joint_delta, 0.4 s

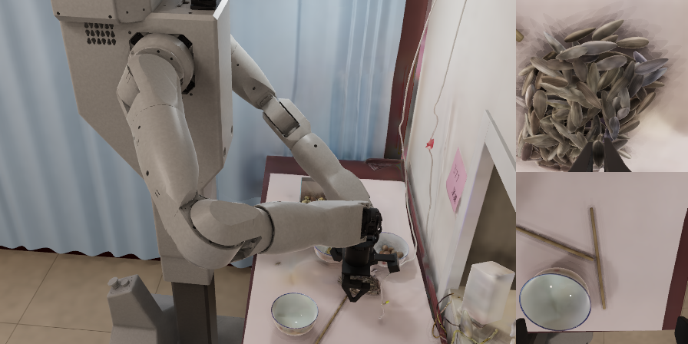R joints -62 -63 90 101 -140 -43 -59, 502 -298 285, 0 1 -100, -1 -100 -1, 89. L joints 37 13 -70 -55 -59 -25 62, 555 2 50, 0 0 -100, -34 94 0, 7. Torso joints -63. Base. Head 0 62. Camera 389 -1318 1314, -10 82 -56, 99 12 0

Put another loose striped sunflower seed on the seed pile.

L500493497518496499488499 B500500500
